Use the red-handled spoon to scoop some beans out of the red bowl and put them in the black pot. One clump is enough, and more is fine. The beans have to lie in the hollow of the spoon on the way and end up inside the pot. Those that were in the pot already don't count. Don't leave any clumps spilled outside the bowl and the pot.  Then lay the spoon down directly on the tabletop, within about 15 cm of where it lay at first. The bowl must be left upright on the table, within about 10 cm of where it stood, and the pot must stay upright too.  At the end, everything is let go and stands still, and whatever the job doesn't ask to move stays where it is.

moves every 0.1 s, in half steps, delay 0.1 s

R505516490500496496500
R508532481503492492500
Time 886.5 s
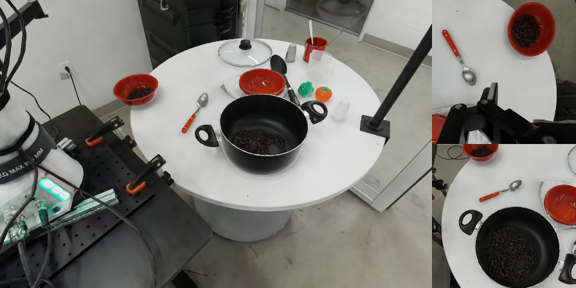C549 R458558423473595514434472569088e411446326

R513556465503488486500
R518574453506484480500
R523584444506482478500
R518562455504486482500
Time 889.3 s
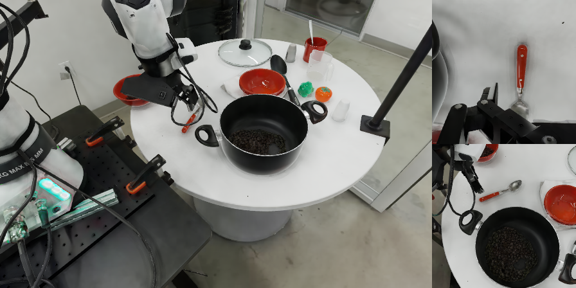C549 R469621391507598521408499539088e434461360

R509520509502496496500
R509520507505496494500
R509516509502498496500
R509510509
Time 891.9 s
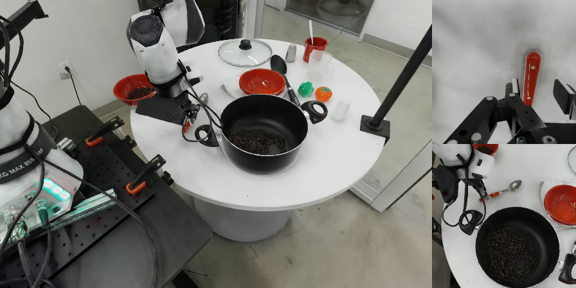C549 R472639396509597523407500537045e436475376

R504524502
R502522502
R500522502
R500518502
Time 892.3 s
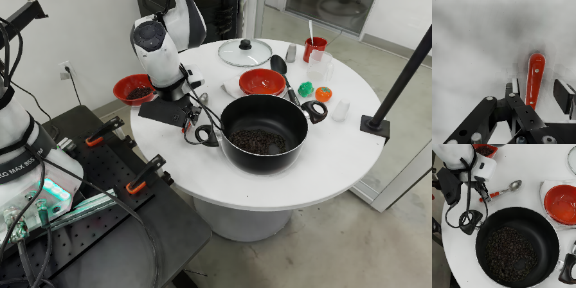C549 R472641397509597523407500537045e437477378

R498512500
R498508498
R498504498
hold
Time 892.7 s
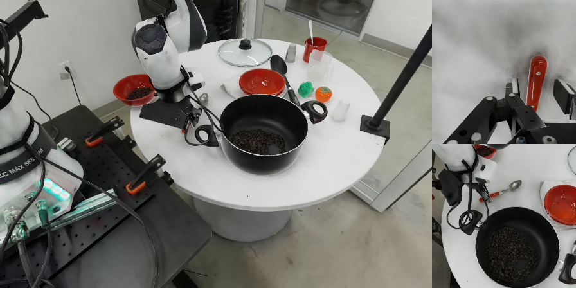C549 R473643397509597522407500537045e437479379

hold
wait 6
R498498500500500500460
R498498500500500500460
R498498500500500500460
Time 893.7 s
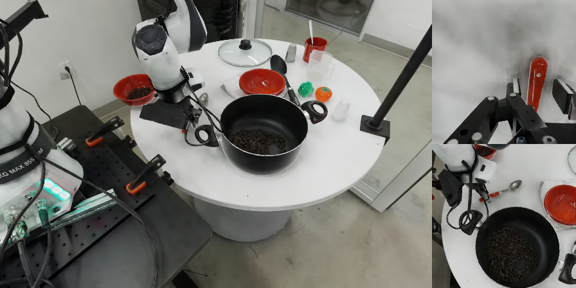C549 R472643397509597522407500537033e437479379

R498498500500500500467
R498498500500500500476
R500498498500500500484
R500498498500500500485
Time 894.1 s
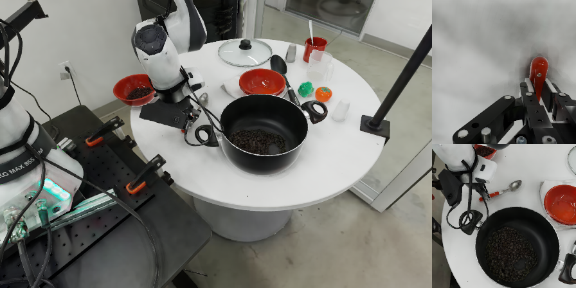C549 R472643397509597522407500537015e438479379

R500498498500500500485
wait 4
R498484500499500506490
R498468500501500512490
R494442503500500520490
R492422501498502524490
R498422504498504518490
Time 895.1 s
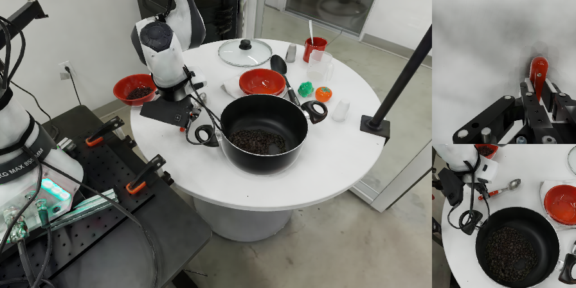C549 R470641397500598521407493536015e442476374

R498420502497504512490
R482424498493502511490
R472438495491500509490e451440461
R462430501489500511490e421432469
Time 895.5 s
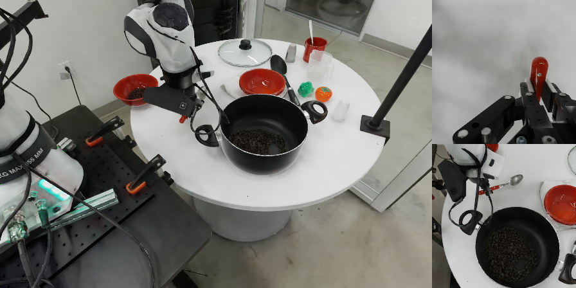C549 R471632398494598519408487536015e444469364

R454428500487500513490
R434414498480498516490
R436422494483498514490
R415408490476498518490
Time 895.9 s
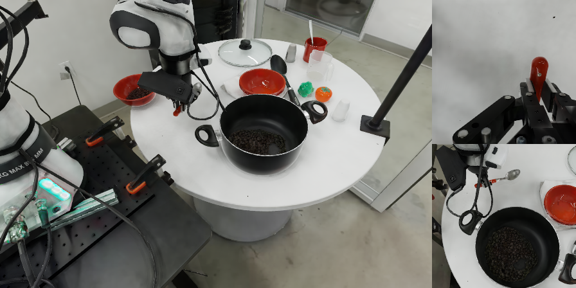C549 R466625398487599510407485535015e434462361

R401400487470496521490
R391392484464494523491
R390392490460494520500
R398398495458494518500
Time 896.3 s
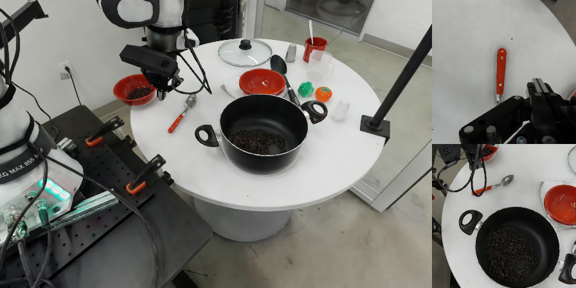C549 R453614398477597495408480533000e424455355

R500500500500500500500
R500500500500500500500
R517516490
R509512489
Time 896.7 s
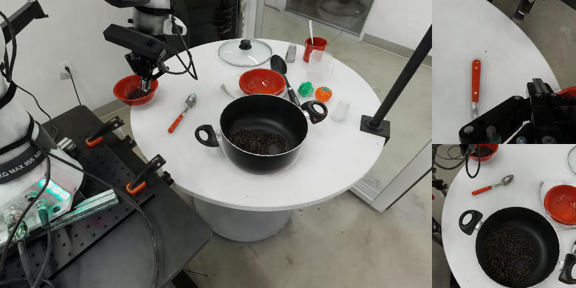C549 R445608398472595487408477533000e420452349

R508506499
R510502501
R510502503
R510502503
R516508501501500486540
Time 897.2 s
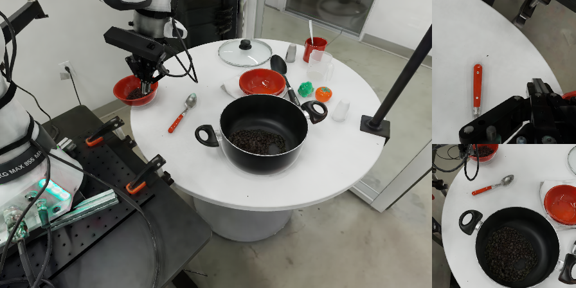C549 R445608397471595486409477534000e421452350

R522512500502500474540
R531530495506502460540
R531542493510506453540
R533560491518508455540
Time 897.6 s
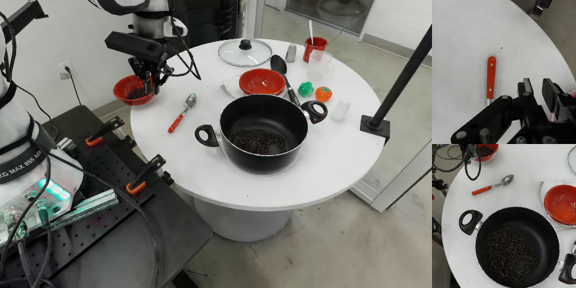C549 R450611397484598490406488533024e421453351

R537568489522508460536
R535564489519508470528
R533562491518506482519
R531556495517504490510
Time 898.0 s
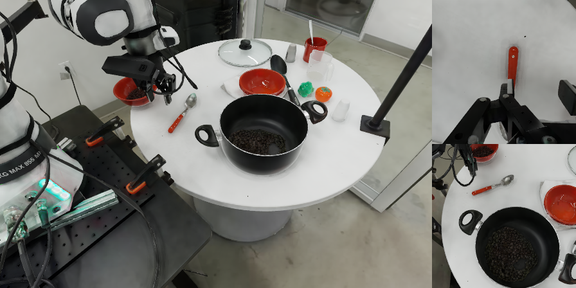C549 R455620396505600502407504536064e424457358

R528548497516504495500
R526540496514504499500
R518534502512502499500
R509528507512500501500
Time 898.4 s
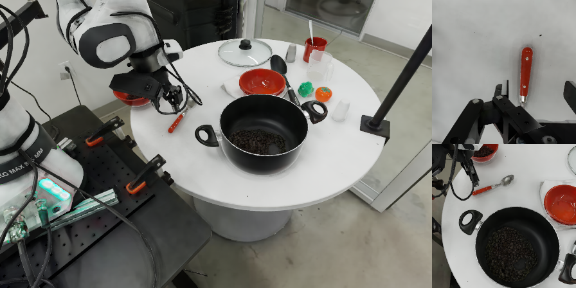C549 R460626394508599509408504539065e436463361

R505524511510498501500
R505522512510498501500
R507522513510500501500
R507520513510500501500
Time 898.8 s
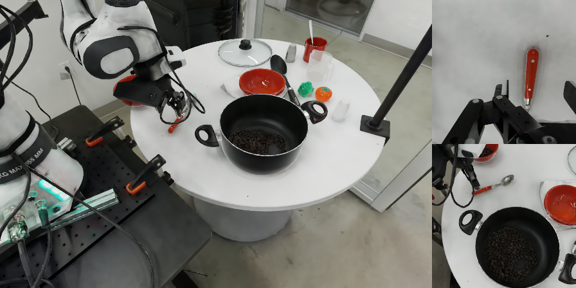C549 R461629394508599513408503538065e443466361

R505516512508500501500
R503512514
R501508516
R498506518
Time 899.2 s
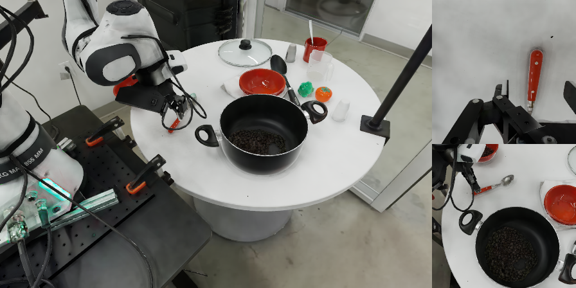C549 R462631393508599515408502539065e447468361

R499504516
R499504512
R501504506
hold
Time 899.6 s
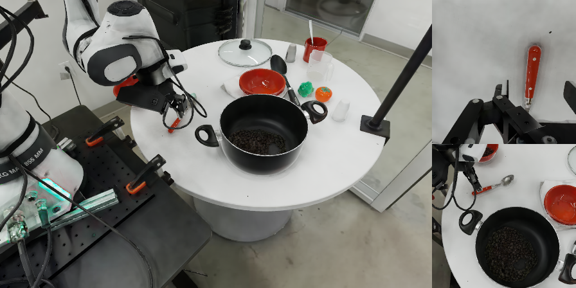C549 R462631395508598516407501538065e448469361

hold
hold
hold
hold
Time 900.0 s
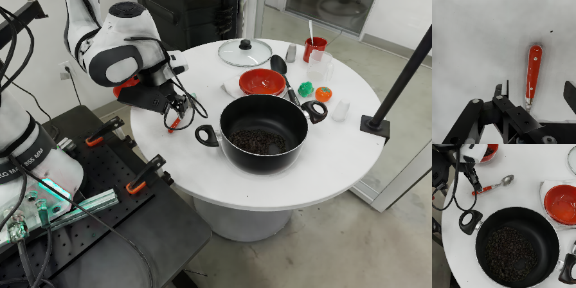C549 R462631395508598516408501538065e449470361

hold
hold
hold
R494516501500500500480
R492532501498500502480
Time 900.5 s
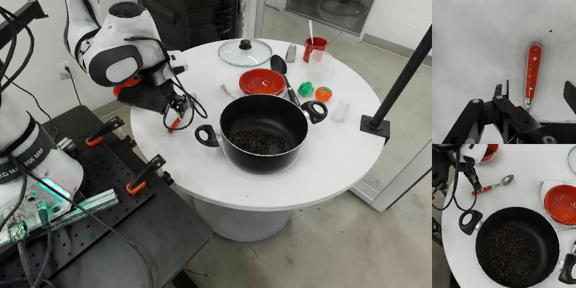C549 R462631395508598516408501539063e449471361

R490544503498500502482
R493548505498500502491
R497546508
R501540508
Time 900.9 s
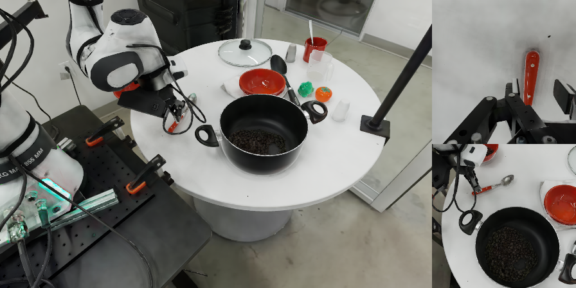C549 R460636395506599516408499539045e452474364

R503534506
R503530506
R506526505
R506526503
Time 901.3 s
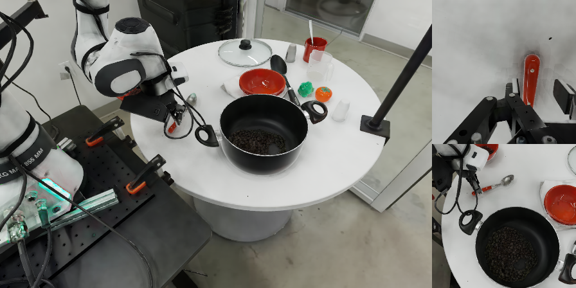C549 R460640397506599516408499540045e455479366

R506522501
R506516499
R506512499
R506508497498496496500
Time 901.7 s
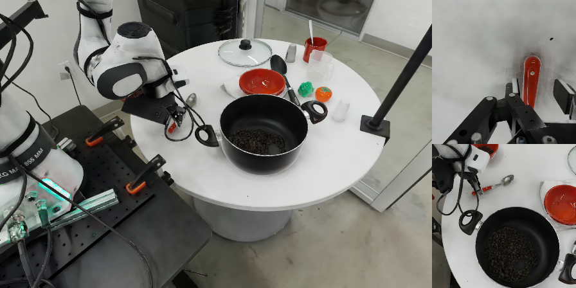C549 R460642397505598516408498540045e456481367

R506506497498496496500
R507506495498496496500
R504504496
R502504498
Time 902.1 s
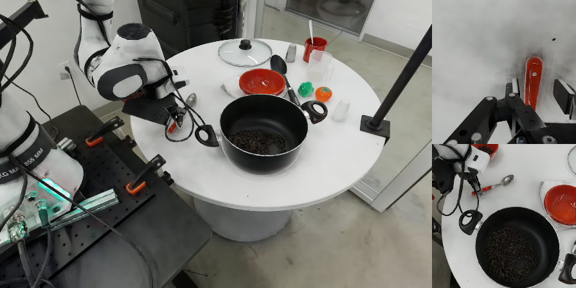C549 R460643397506598516408499540045e456482368

hold
hold
hold
hold
